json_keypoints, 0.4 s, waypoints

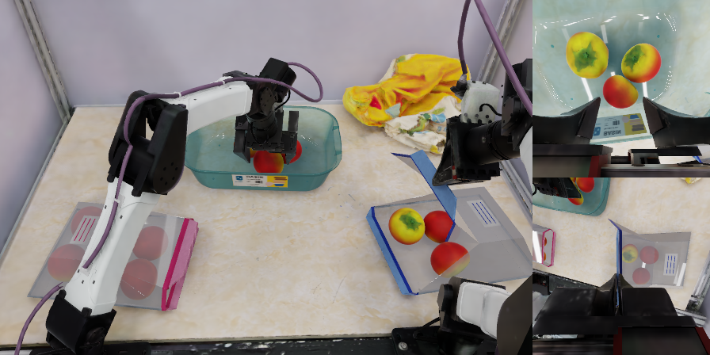R 198 -295 223, 61 26 -74, 13 -96 -23, 4. L 446 -19 67, 48 -14 -86, -19 -98 6, 86. Camera -332 30 750, 72 -4 -69, -6 -100 0
{"right": {"points": [124.6, -326.2, 311.9, 196.7, -283.0, 225.4, 199.9, -306.1, 219.9]}, "left": {"points": [388.7, -1.7, 170.3, 436.6, -70.8, 69.7, 456.3, 33.1, 63.4]}}

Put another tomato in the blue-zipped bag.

{"right": {"points": [124.6, -326.2, 311.9, 197.0, -285.0, 225.0, 199.6, -304.2, 220.3]}, "left": {"points": [399.9, -3.0, 137.7, 444.5, -71.7, 35.2, 465.0, 32.4, 29.4]}}
